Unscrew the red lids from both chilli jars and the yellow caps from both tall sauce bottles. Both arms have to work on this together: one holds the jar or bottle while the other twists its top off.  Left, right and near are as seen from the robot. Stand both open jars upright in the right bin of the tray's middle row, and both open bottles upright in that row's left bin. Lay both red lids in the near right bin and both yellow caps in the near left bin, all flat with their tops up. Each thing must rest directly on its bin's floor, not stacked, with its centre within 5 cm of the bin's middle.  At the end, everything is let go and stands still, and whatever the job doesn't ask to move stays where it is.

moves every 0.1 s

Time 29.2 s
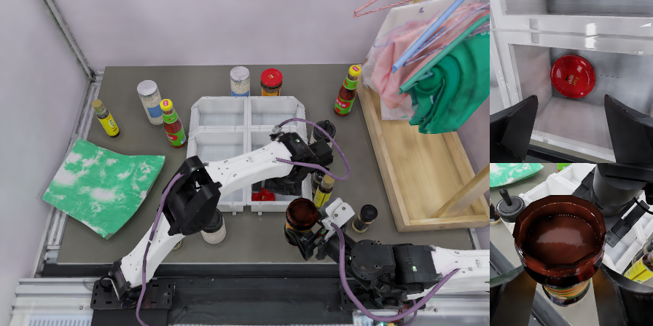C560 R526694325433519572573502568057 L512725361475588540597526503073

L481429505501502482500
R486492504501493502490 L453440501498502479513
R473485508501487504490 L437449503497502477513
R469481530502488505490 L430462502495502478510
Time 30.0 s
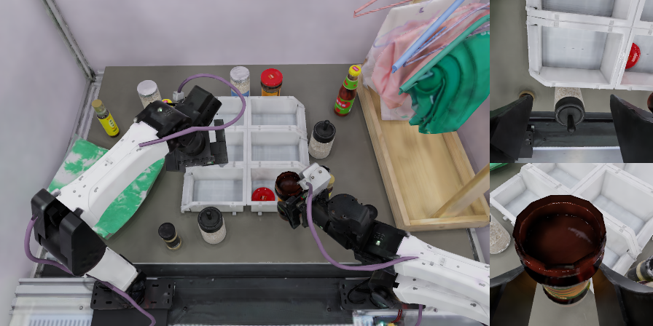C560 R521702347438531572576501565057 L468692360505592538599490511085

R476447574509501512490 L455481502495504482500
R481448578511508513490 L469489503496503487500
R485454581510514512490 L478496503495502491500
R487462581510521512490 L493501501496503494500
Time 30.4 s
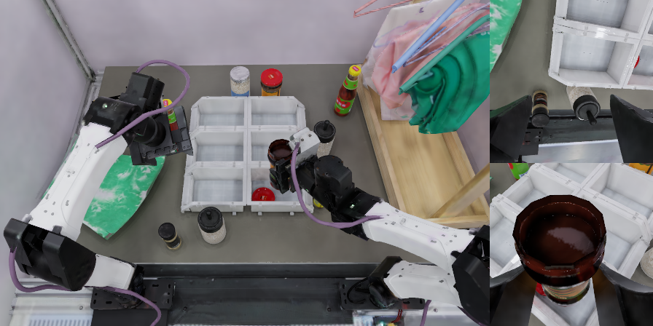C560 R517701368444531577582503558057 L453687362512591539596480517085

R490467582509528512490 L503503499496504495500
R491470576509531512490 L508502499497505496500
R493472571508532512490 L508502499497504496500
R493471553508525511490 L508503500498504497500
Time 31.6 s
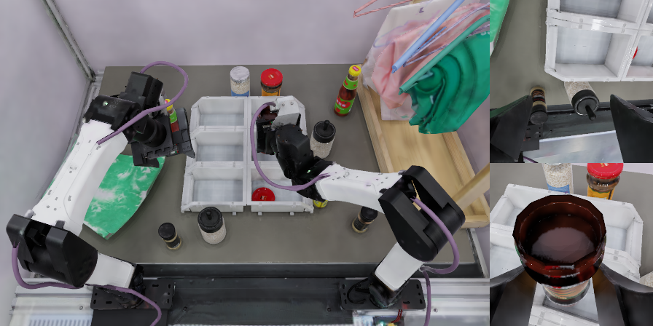C560 R511700395473525593596507527057 L455688362518592535596477513085

R497476507505502506490 L499497502
R499486504503501504490 L499498502
R501495500
R501500499
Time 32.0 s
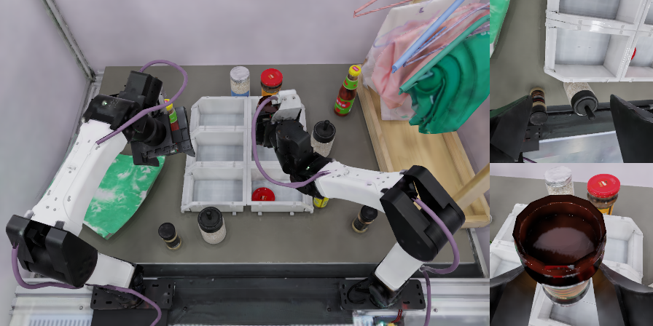C560 R510695396473520594596510525057 L455687362518592535596476513085

R502502498
R502501498
R501502498
R501502498
R501502498
R501502498
R501502498
R501502498
R501502498
R501502499
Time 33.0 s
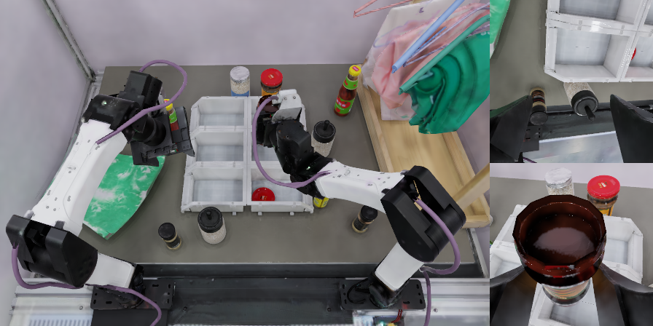C560 R510694396473520594596511525057 L455687362518592536596476513085

R501504499
R501505499
R501505499
R501504499
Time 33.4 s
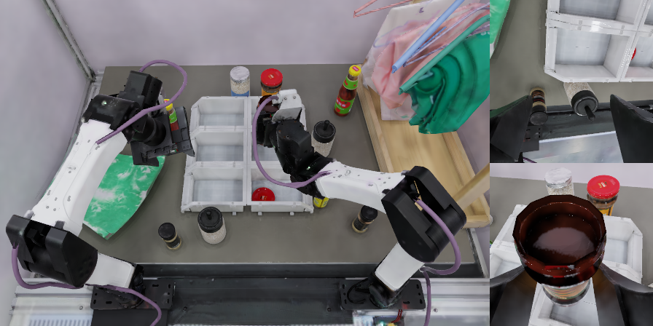C560 R510695396473520594596510525057 L455687362518592536596476513085

R501504499
R500503499
R501503499
R501503500
R501502500
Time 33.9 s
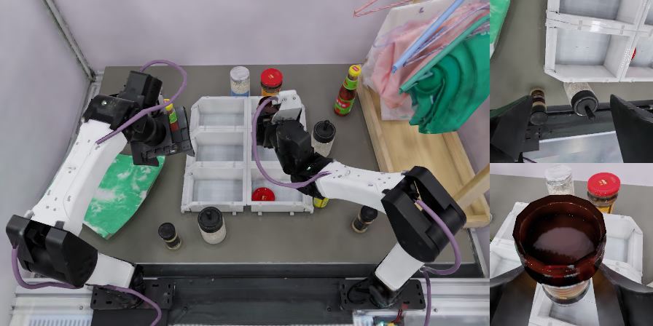C560 R510695396473521594596510526057 L455687362518592536596476513085

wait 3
R499505503502500501490
R498510505504500503490
R498523505505500503490
R497533506504500503490
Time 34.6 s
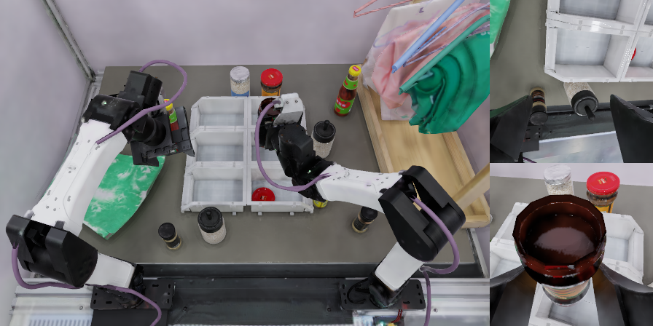C560 R511698396472518594596512526057 L455687362518592536596476513086

R496544506
R497548504501500500490
R497539504501500500490
R496529504
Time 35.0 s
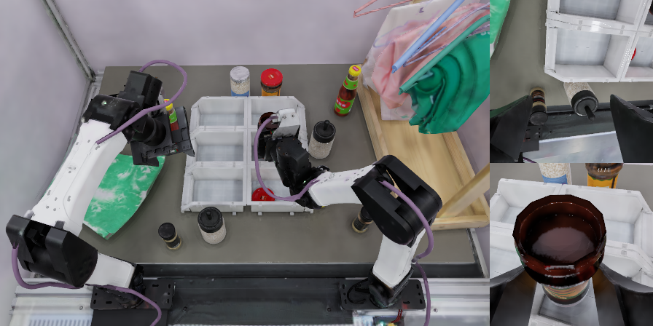C560 R511713396473522594596510526057 L455687362518592536596476513086

R496520506502500501490
R495517506503500502490
R497519505501500501490
R497522504500500500490
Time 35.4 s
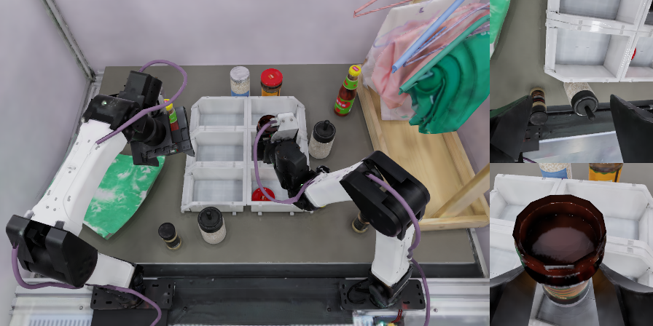C560 R510717397473520594596511526057 L455687362518592536596476513086

R498518503
R499513502
R499509502
R499507502
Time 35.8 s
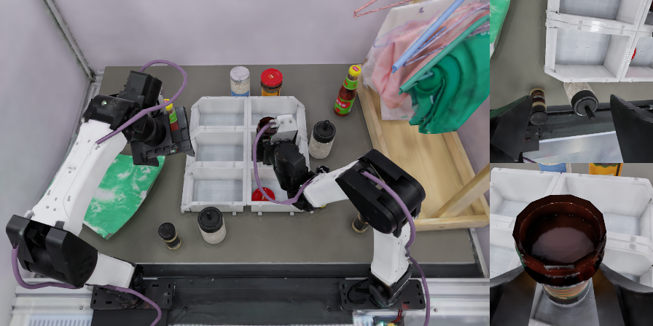C560 R510719397473521594596510526057 L455687362518592536596476513086

R499508502501500500516
R499508502501500499516
R499508501500500499516
R501514499498500497500
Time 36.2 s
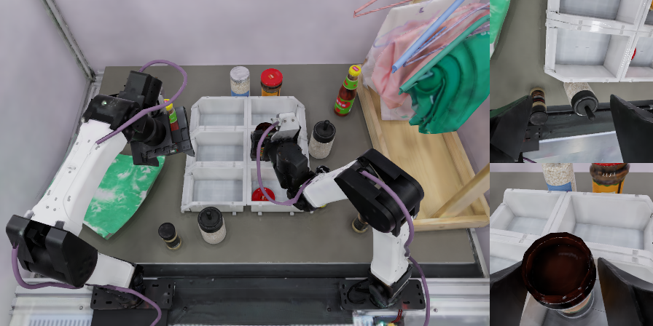C560 R509713399471512595595515527072 L455687362518592536596476513086

R503525497493500493500
R504529496492500492500
R505526496492500492500
R502518495493501492500
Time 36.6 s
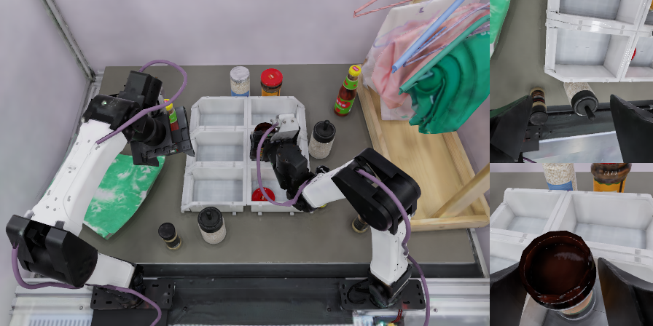C560 R508715399471512595595515527073 L455687362518592536596476513086

R498512494493501493500
R498511495493501493500
R499510495494501494500
R499506496496500495500
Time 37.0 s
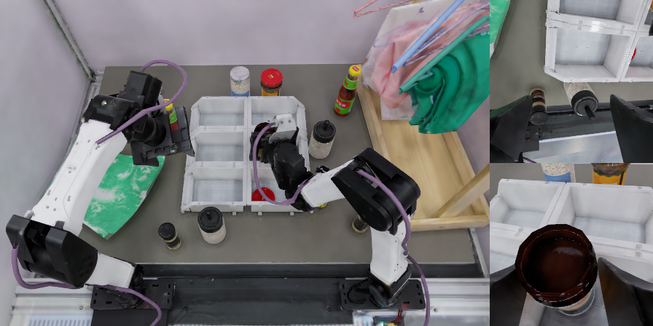C560 R508717398472516595596513526073 L455687362518592536596476513086

R499503496497500496500
R499503496497500497500
R499503496497500497500
R499502496497500497500
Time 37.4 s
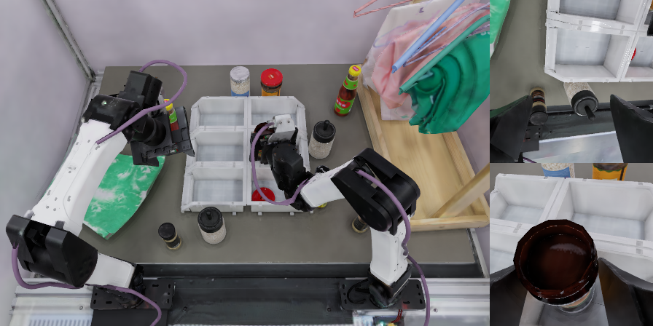C560 R508719398473519594596511526073 L455687362518592536596476513086

R499499498
R499495499
R499494500
R499495500
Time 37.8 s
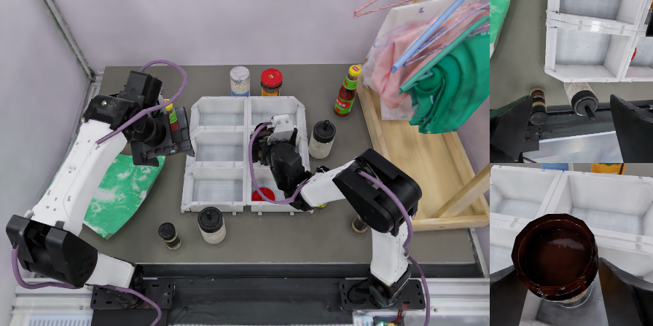C560 R509719397473522594596509525073 L455687362518592535596476513086

R498495500
R498495501
R498495501
R502491492
R507487483502501502500
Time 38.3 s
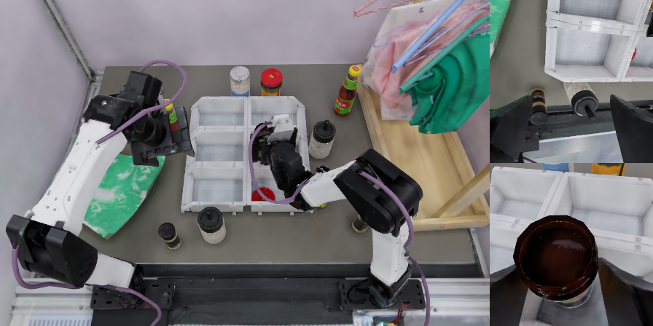C560 R508718397473521594596510525073 L455687362518592535596476513086

R511486473500501500514
R516493464497501497514
R516490463494500494510
R515486463491498492500
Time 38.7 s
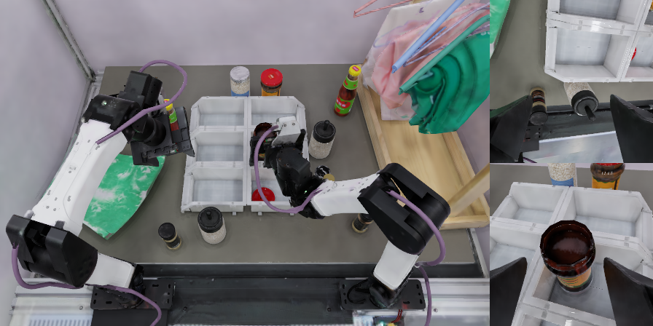C560 R510706388472517594596511527086 L455687362518592535596476513086

R512480480491495491500
R510479495491492491500
R507490525491491490500
R504495549492489490500
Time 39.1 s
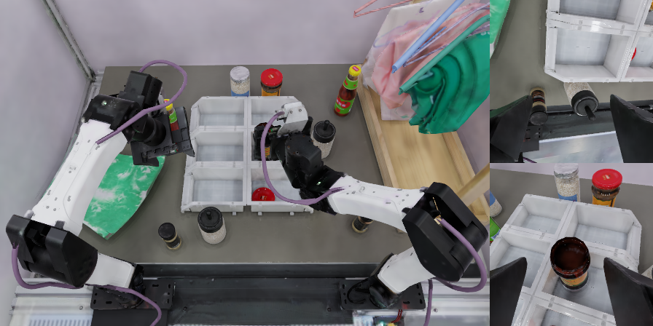C560 R513692389468519593595509531086 L455687362518592535596476513086

R505504570493490490500
R502516580493489490500
R501527580493489490500
R501531576493489491500
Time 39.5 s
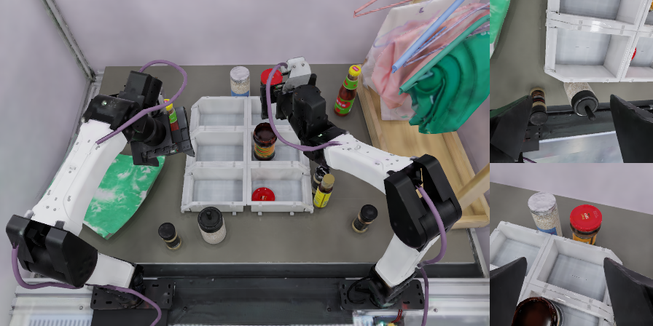C560 R517689416468522592595503532086 L455687362518592535596476513086

R502532562495490493500
R503533550496491494500
R504532534497493496500
R505529524497495497500
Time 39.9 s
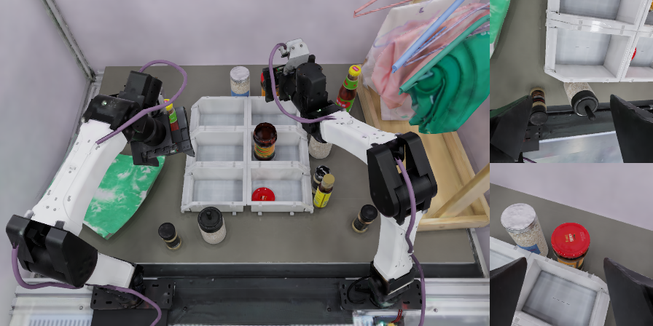C560 R519693431465525590593499537086 L455687362518592535596476513086

R503523514497496498500
R501517509498497499500
R500515506498497500500
R500516505497498500500
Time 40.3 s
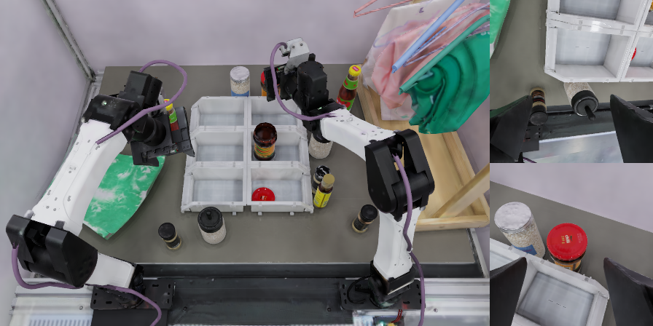C560 R519694432464525590592499538086 L455687362518592535596476513086

R500516505497498500500
R501516506497499500500
R501516505497499500500
R501512503
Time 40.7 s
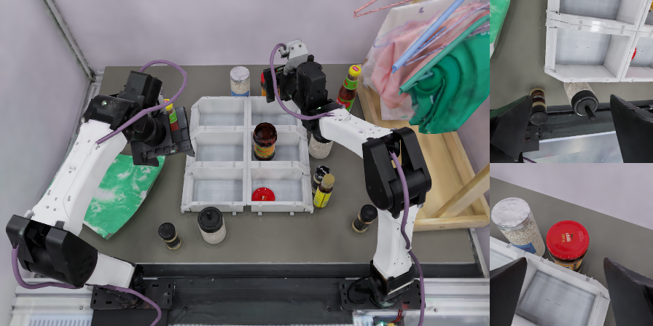C560 R519698434463527589592499539086 L455687362518592535596476513086

R500505501
hold
R499497499
R499497499
R499497499
R499497499
R499497499
R499497499
R499497499
R499497500
R499498500
R496505506
R493512514
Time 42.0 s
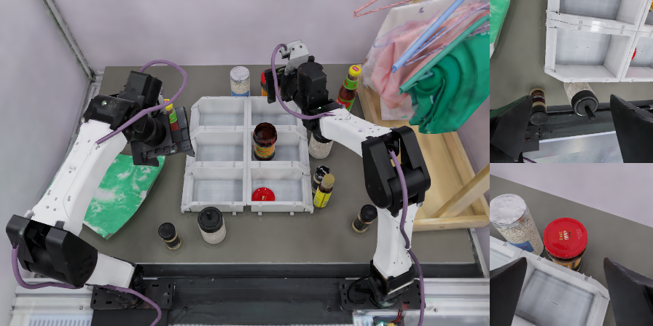C560 R519698435462527589592499539086 L455687362518592535596476513086

R489521523
R486532529
R487537526
R489534521500499500500
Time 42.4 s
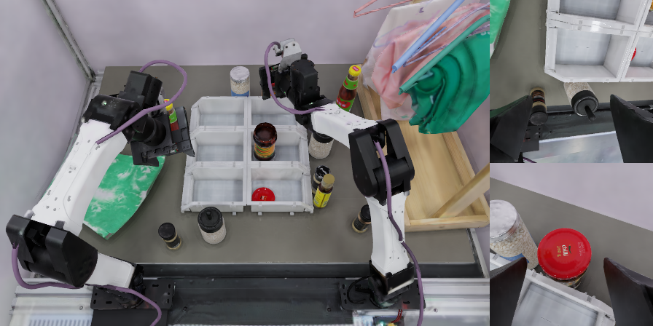C560 R516706442463528588592499539086 L455687362518592535596476513086

R492528516
R493523515
R494519512
R495516510
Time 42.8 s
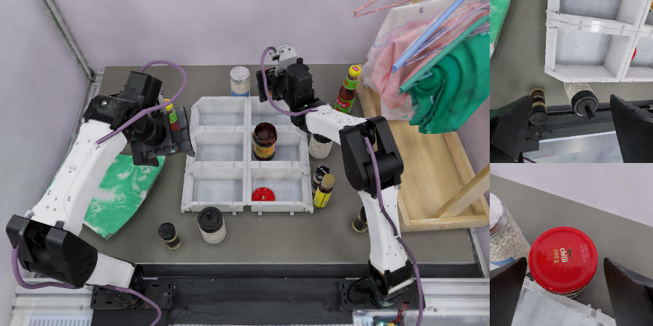C560 R514713446463529588592499539086 L455687362518592535596476513086

R496511506
R497506505
R498503504
R498503503
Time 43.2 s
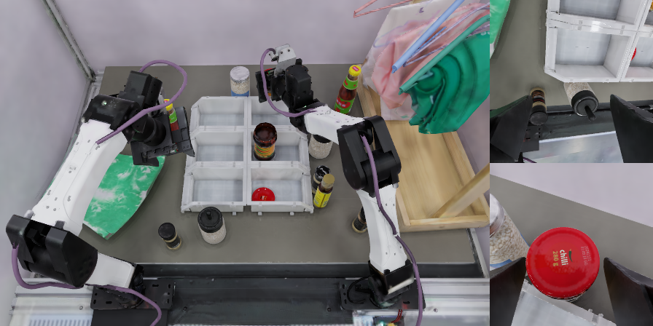C560 R513714447462527589592499539086 L455687362518592535596476513086

R498505502
R499505501
R500504500499500500460
R500501500499500500460
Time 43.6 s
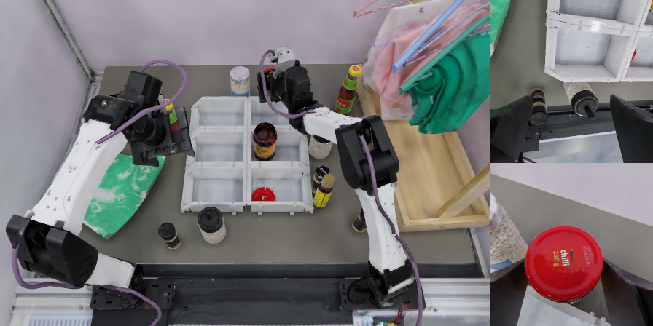C560 R513715447462527588592500540072 L455687362518592535596476513086

R501499500500500500460
R500499500500500500460
R500499500500500500460
R500499500500500500460
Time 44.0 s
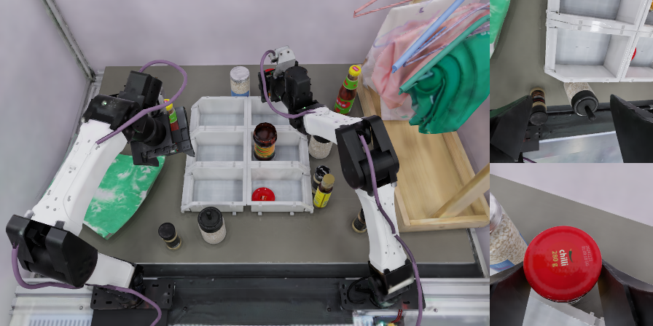C560 R513715447462527588592500540067 L455687362518592535596476513086

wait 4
R500490500
R500481500
R502471503
R503460506
R504456508
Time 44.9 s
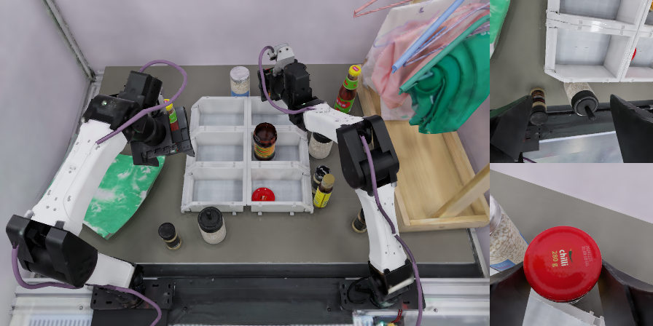C560 R513715447462532587592500540067 L455687362518592535596476513086

R505452510504500501490
R504453509506500502490
R502453509509500503490
R500455508510500504490
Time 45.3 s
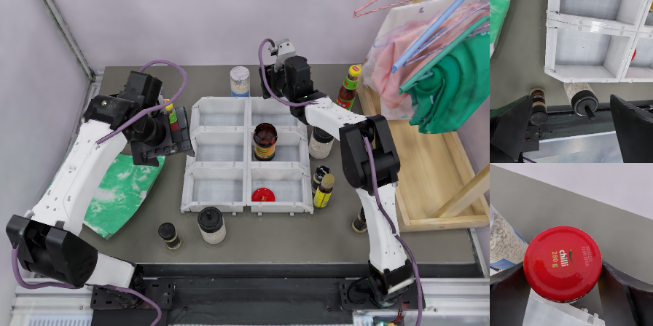C560 R515715448464537585592500539067 L455687362518592535596476513086

R499455508511500504490
R499455508511500504490
R499455508511500504490
R507463516508507503490
R515472525506514501490
R521480539505521500490
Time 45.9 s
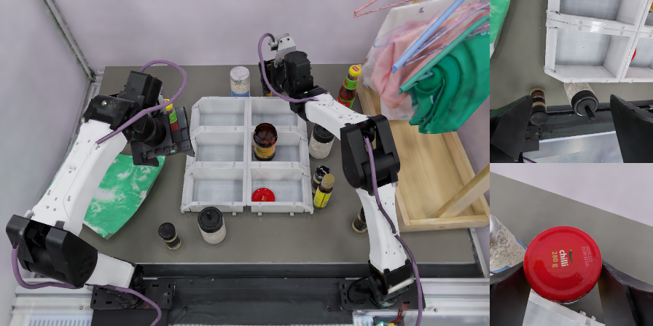C560 R515709451466535587593499537067 L455687362518592535596476513086

R526496549503526499490
R526513547500527498490
R525526540497526498490
R520518529498521499490
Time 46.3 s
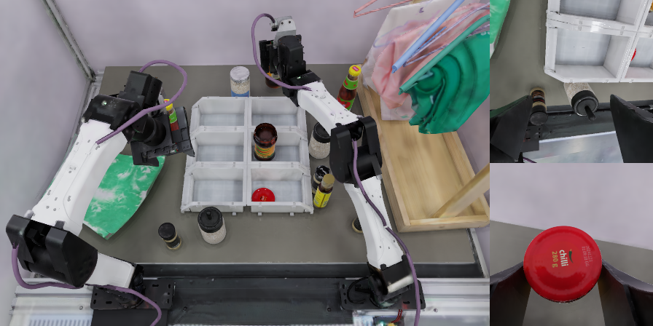C560 R518707466483531594598498518067 L455687362518592535596476513086

R513500524503515501490
R509489514504511502490
R508484509505508502490
R507486505505506502490
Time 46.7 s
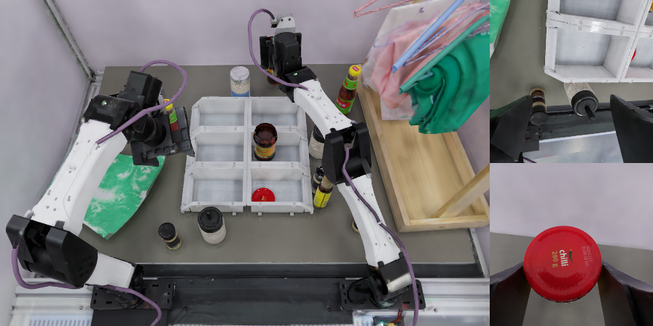C560 R519707470490531595599498512067 L455687362518592535596476513086

R506493503504506501490
R505500504504505502490
R505503505506505502490
R504511505505504502490
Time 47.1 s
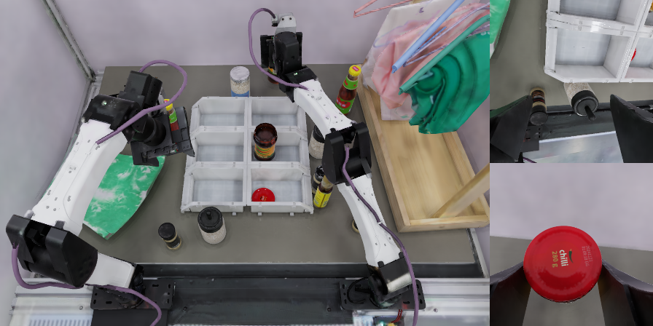C560 R520707470491529595599498510067 L455687362518592535596476513086

R503519504505504502490
R503521502503503501490
R503521503504503501490
R503517502503503501490
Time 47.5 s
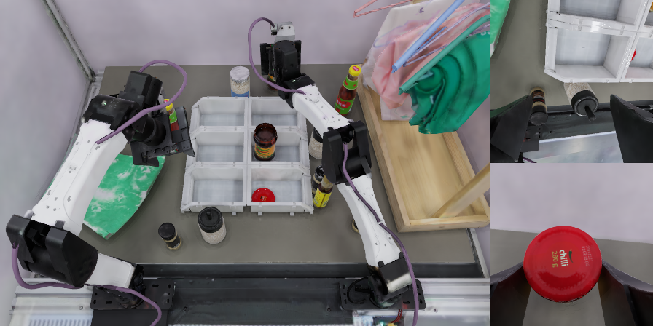C560 R520715470492531595600498510067 L455687362518592535596476513086

R503514502503503501490
R503511502503503501490
R503510502503503501490
R503509502502503501490
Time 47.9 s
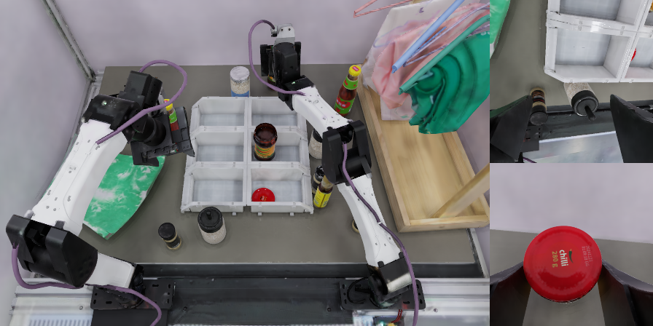C560 R520715470491530595600498510067 L455687362518592535596476513086

R504509501502503501490
R504510501502503501520
R504510501502503501520
R503509500501503500519
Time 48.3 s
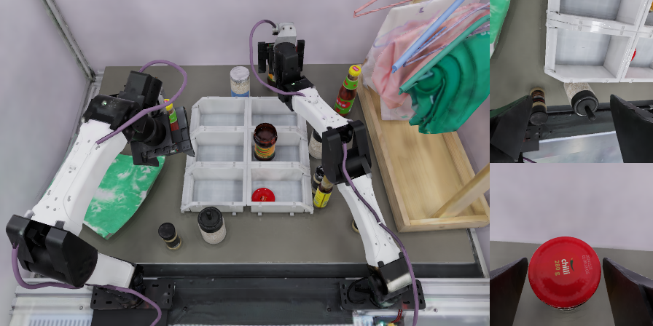C560 R520711472492521597600501508085 L455687362518592535596476513086

R503520496495501498500
R503530493491500496500
R502530492490499496500
R501525493491499496500
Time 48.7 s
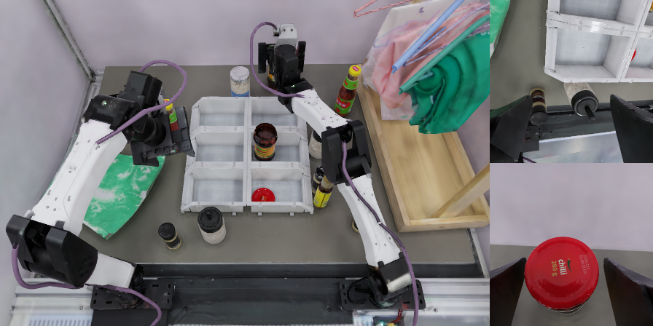C560 R520714472494522597600500506086 L455688362518592535596476513086

R501518494492499497500
R500511496494499498500
R500508497496499499500
R499503499
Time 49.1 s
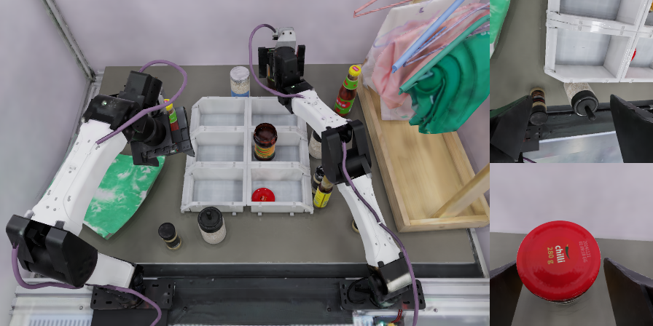C560 R521718470494528596600498506086 L455688362518592535596476513086

hold
R499497501
R499496502
R498496502
R499496502
R499495502
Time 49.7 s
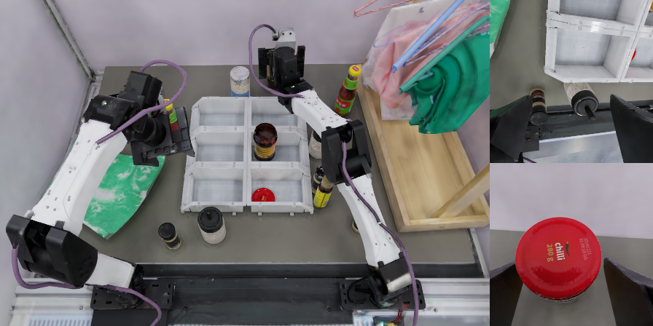C560 R521718470494529596600498507086 L455688362518592535596476513086

R500496502
R500495502
R500496502
R500497501
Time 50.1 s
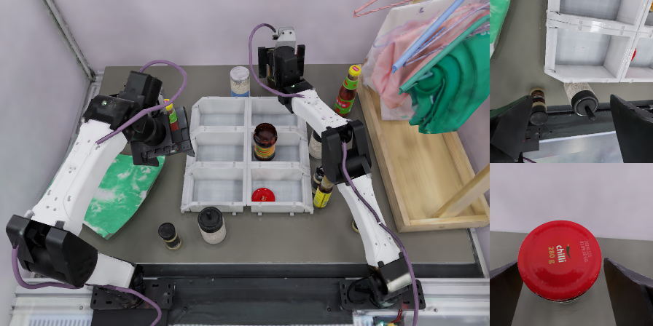C560 R521717470494528596600499507086 L455688362518592535596476513086

hold
hold
hold
R499499502509501501500
R497496504518501503500
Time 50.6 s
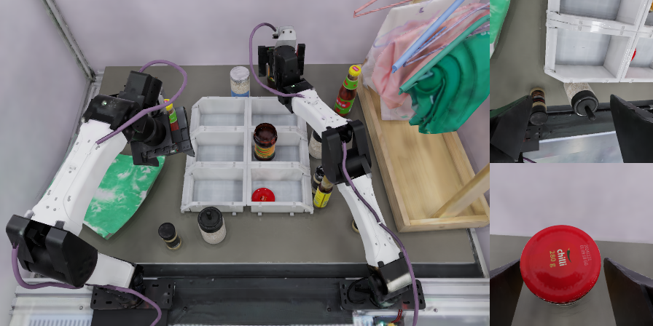C560 R520716471493524597600500507086 L455688362518592535596476513086

R497513499515501501500
R497527493508500498500
R497520493504500497500
R497515494502500497500
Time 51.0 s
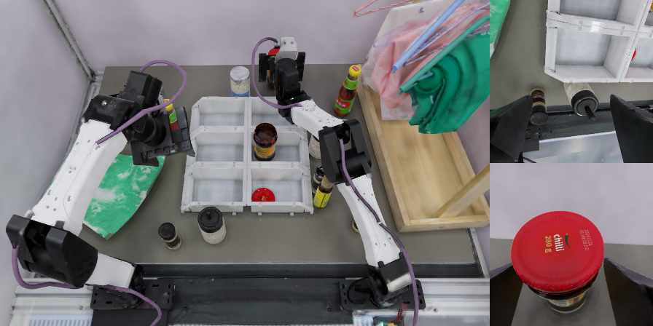C560 R520720471493515599600502507086 L455688362518592535596476513086

R497511495500500497500
R497513495499500496500
R497516494498500496500
R497517494497500496500
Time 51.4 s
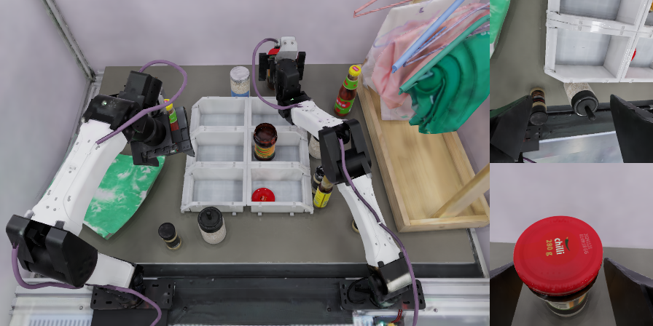C560 R521720471493513599600502507086 L455688362518592535596476513086

R497516494497500496500
R497512495498500497500
R497508497
R499505499
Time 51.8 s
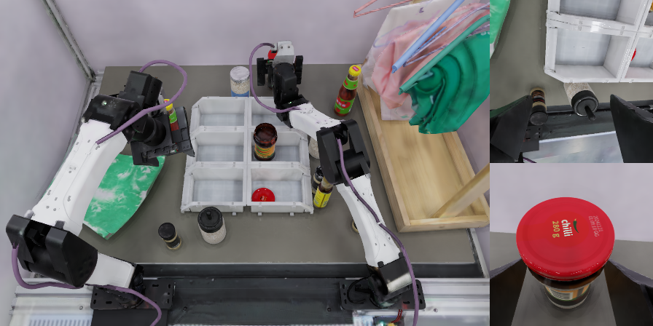C560 R519723469493515599600499507086 L455688362518592535596476513086

R501501501500501500460
R502501501500501501460
R502501501500501501460
R500501501500500501460
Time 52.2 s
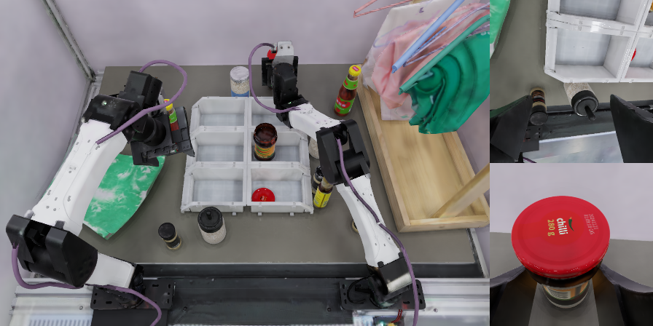C560 R520723469494515599600498506057 L455688362518592535596476513086

R500501501500500501460
R500501501500500501460
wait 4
R500493501
R500485501
R499471501
R500458501
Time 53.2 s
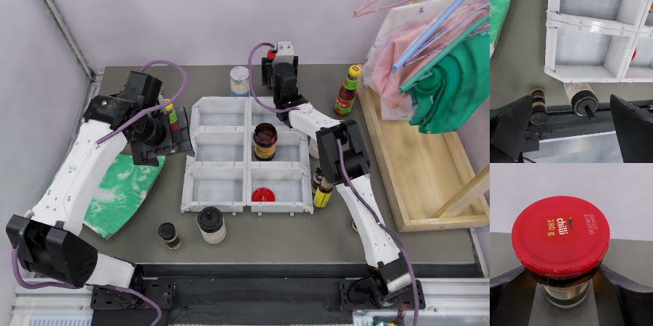C560 R520723469494516599600498506057 L455688362518592535596476513086

R500449501
R500440500
R500436500503499501490
R500432500504499501490
